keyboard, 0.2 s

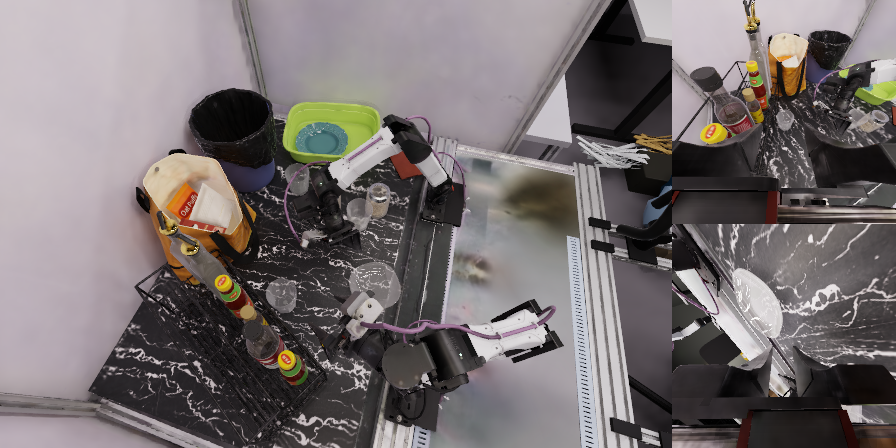R 54 903 459, 29 77 -57, -38 63 67, 32. L -20 628 183, -75 9 65, 65 -1 76, 69. Camera 972, 0 86 52, 100 0 0

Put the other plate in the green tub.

R> a1 r1
